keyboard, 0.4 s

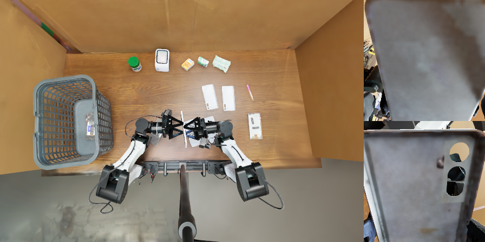R 16 769 65, -99 -3 -11, -1 -94 35, 81. L -10 778 79, 100 1 -2, 1 -93 36, 95. Camera 1019, 0 99 15, 100 0 0

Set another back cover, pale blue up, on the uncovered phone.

R> x4
